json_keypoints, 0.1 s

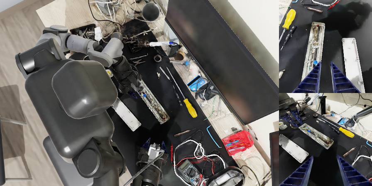R 215 -232 157, 61 61 -50, 71 -71 0, 59. L 262 4 104, 11 -66 -74, -99 -17 0, 25. Camera 92 -287 1471, 13 21 -97, 85 -52 0
{"right": {"points": [141.4, -305.7, 217.4, 186.8, -204.3, 157.3, 242.5, -259.7, 157.3]}, "left": {"points": [248.1, 82.9, 193.3, 239.6, -0.2, 104.3, 283.8, 7.4, 104.3]}}

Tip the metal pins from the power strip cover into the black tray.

{"right": {"points": [141.4, -305.6, 217.4, 186.6, -204.0, 157.4, 242.6, -259.7, 157.3]}, "left": {"points": [255.3, 82.6, 194.4, 246.9, -0.3, 105.1, 290.9, 7.4, 105.1]}}
